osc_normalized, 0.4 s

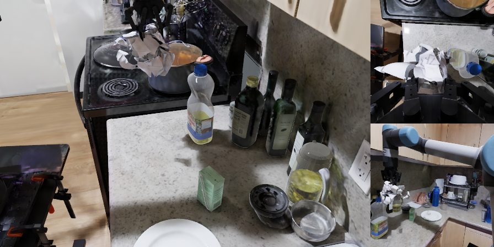R 557 185 381, 3 -3 -100, 98 18 2, 38. Camera 578 -691 719, 7 80 -60, 100 -9 0

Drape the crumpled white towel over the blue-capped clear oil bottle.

[0.194, 0.013, 0.132, -0.135, -0.151, 0.668, 0.99]
